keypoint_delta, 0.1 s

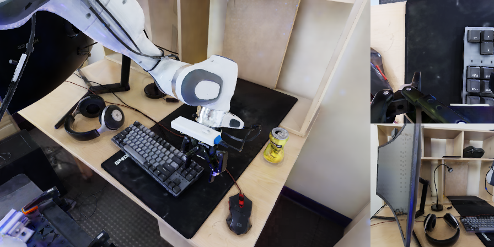R 30 579 428, -20 90 -40, -76 12 64, 88. Camera 638, -1 66 75, 100 2 0

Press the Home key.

R501514502501500502500500501
